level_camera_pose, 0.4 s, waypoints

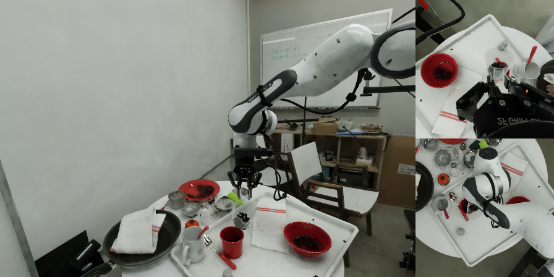R 114 402 674, -8 91 -41, -100 -10 -1, 25. Camera 627, -1 25 97, 100 6 0
R528601418492591459400490499025

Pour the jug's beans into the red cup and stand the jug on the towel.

R509599427495600506407498463000
